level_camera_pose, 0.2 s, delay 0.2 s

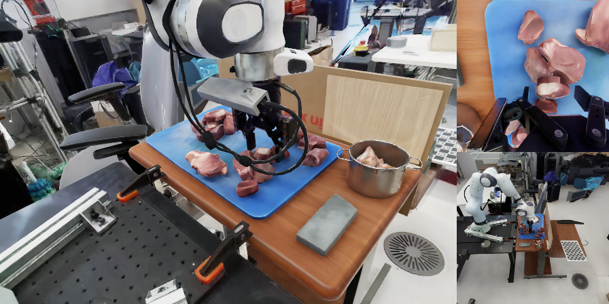R 42 320 483, 0 100 0, -69 0 72, 74. Camera 358, -6 54 84, 99 11 0
R511580371500600500431500572074

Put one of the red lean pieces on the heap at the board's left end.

R510580370500600500431500572031
